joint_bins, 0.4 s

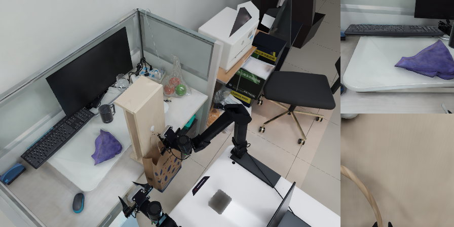R joints 58 100 47 37 51 5, 344 -8 190, 97 12 -20, 14 -99 10, 3. L joints 1 0 2 -4 -1 -2, 244 309 196, 100 3 -6, 4 -100 3, 88. Camera -175 509 1330, 40 -46 -79, -75 -67 1

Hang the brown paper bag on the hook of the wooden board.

128 127 127 127 126 128 91 128 128 128 128 128 128 255
